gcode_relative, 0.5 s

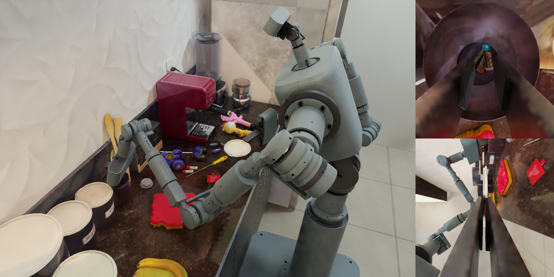R 241 -123 160, 42 90 -8, -3 -7 -100, 2. L 659 239 81, 35 -10 -93, 14 -98 15, 24. Camera -27 995 948, 31 -77 -56, -93 -37 0

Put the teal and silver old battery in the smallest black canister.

T1 G91 G1 X0.0 Y0.0 Z0.0 A0.0 B0.0 C0.0 S0.0
T2 G91 G1 X-24.1 Y6.5 Z63.6 A0.4 B-0.1 C-0.3 S35.5
